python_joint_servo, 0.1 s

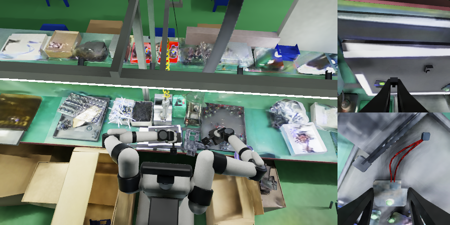R joints -22 69 -41 -105 -34 -7 -63, 392 -307 20, 0 0 -100, 86 51 1, 44. L joints -45 31 -80 -109 -69 -4 -73, 371 -15 54, 32 5 -95, -10 100 2, 8. Camera -199 -13 1343, 52 3 -86, 7 -100 1
right.servo_j([-0.391, 1.201, -0.724, -1.826, -0.592, -0.129, -1.104])
right.gripper.move(0.044)
left.servo_j([-0.789, 0.538, -1.400, -1.899, -1.200, -0.067, -1.274])
left.gripper.move(0.008)

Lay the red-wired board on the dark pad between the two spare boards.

right.servo_j([-0.388, 1.202, -0.722, -1.821, -0.590, -0.127, -1.101])
right.gripper.move(0.038)
left.servo_j([-0.746, 0.437, -1.386, -1.792, -1.239, -0.051, -1.273])
left.gripper.move(0.007)
